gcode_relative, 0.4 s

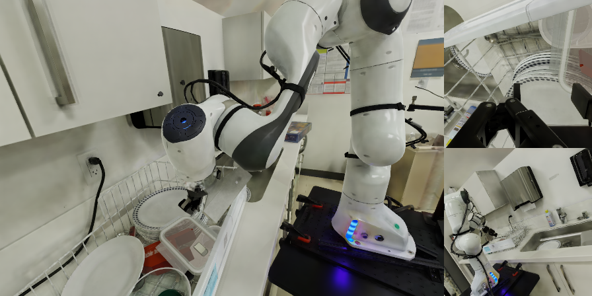R 386 327 341, 34 -43 -84, 16 90 -40, 60. Camera 46 682 690, 55 -75 -36, -82 -57 -7

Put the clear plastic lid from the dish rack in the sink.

G91 G1 X8.5 Y41.7 Z-18.2 A-2.2 B-0.9 C0.3 S59.7
